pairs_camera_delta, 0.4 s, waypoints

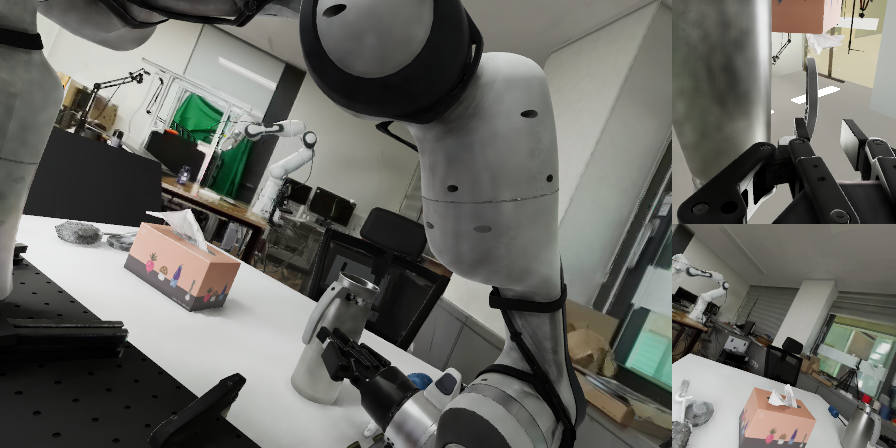R -8 187 593, -61 -41 68, -63 -28 -73, 28. Camera 341, 40 -92 -4

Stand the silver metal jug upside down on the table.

position x=-34 y=-23 z=+41 rotation rx=-0.8 ry=+0.4 rz=+0.3 grip=+1
